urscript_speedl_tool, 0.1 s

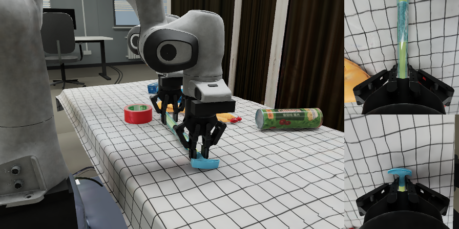R 68 307 609, -1 100 0, -96 -1 -28, 20. L -7 305 868, 0 100 0, -96 0 -28, 26. Camera 337, 0 32 95, 100 -1 0

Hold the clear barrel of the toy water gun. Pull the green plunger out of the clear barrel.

speedl(in_tool([0.005, 0.006, 0.001, 0.00, 0.00, 0.00]), a=5) # right
rq_move(254) # right
speedl(in_tool([0.004, 0.002, 0.000, 0.00, 0.00, 0.00]), a=5) # left
rq_move(254) # left
